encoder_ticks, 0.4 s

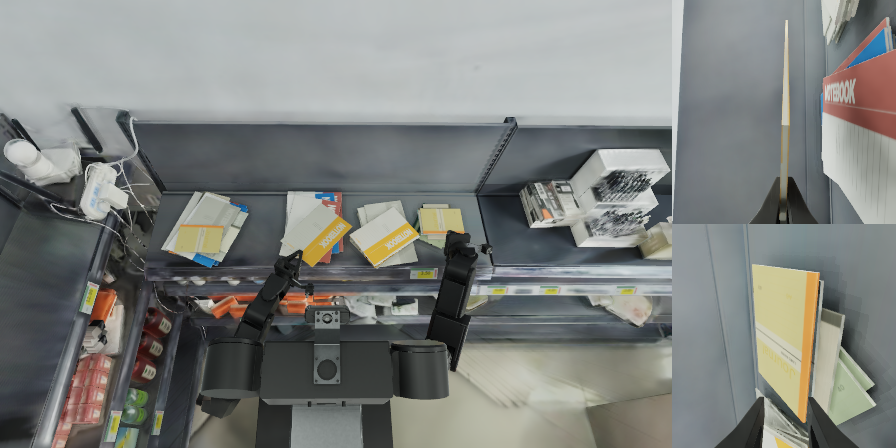R joints -18 22 -19 -108 -81 -74 38, 474 -413 80, 83 1 -56, -56 0 -83, 26. L joints -2 -16 -18 126 -75 -30 3, 391 86 111, 87 -49 -3, -2 3 -100, 3. Camera -149 4 1238, 50 -3 -87, -1 -100 3
1838,2300,1830,819,1132,1209,2485,26,2020,1870,1843,3480,1192,1711,2082,3

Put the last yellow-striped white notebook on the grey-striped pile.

1838,2300,1830,819,1132,1209,2485,26,2158,1977,1683,3386,1158,1646,2039,0
